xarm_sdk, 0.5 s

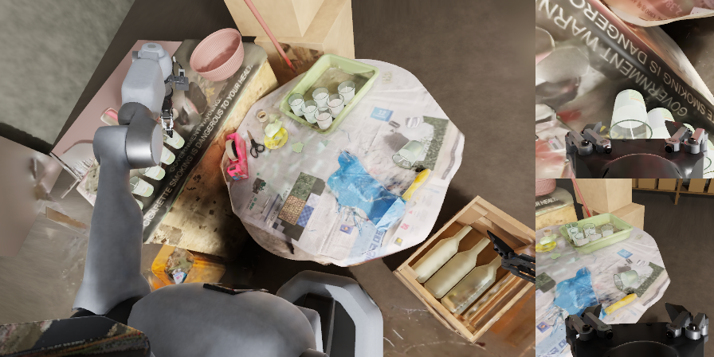R 299 -459 307, 76 29 -58, 35 -94 0, 90. L 615 533 284, -20 49 -85, -93 -37 0, 89. Camera 151 -217 868, 36 40 -84, 17 -91 -37
right.set_servo_cartesian([299.4, -459.0, 306.8, -179.7, -54.5, 20.2])
right.set_gripper_position(850)
left.set_servo_cartesian([615.5, 532.7, 284.5, 179.8, 32.2, -68.5])
left.set_gripper_position(844)

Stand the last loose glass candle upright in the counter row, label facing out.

right.set_servo_cartesian([338.4, -439.5, 283.0, -184.6, -50.6, 32.5])
left.set_servo_cartesian([615.5, 533.1, 285.0, 179.9, 32.2, -68.4])
left.set_gripper_position(850)
